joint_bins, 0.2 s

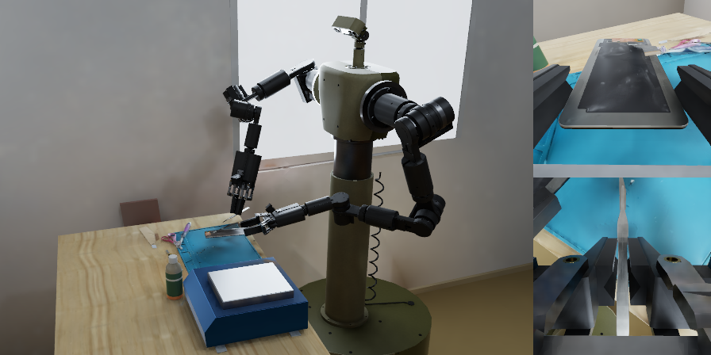R joints -24 95 23 -78 46 89 37, 445 4 104, 31 23 -92, 56 -83 -1, 8. L joints -66 -96 147 -99 95 48 -68, 461 127 88, 97 -13 -22, -17 -97 -16, 73. Camera 943 1679 859, -32 -88 -34, -94 34 0

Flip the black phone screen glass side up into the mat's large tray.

128 127 127 123 124 132 140 7 126 129 131 127 123 131 159 220
